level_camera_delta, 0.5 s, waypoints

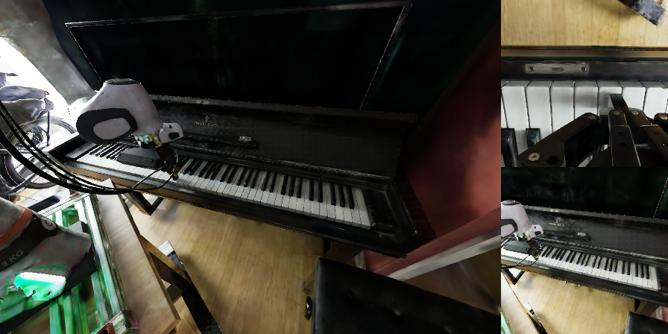R -320 457 420, -1 100 -1, -96 0 28, 0. Camera 473, -4 71 71, 100 5 0

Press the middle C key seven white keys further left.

R503514500501501500500
